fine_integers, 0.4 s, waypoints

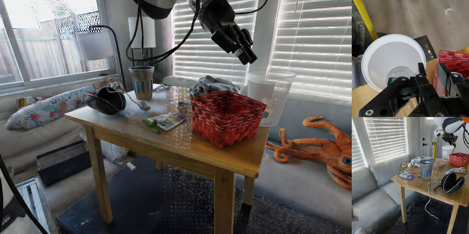R 562 -198 178, -2 -71 -70, -100 4 -2, 25. Camera 102 -429 226, 62 68 -39, 73 -68 -2
56214,-19804,17806,17111,-17988,7322,2542

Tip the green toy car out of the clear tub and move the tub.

56497,-20765,16678,17485,-17752,7339,2573
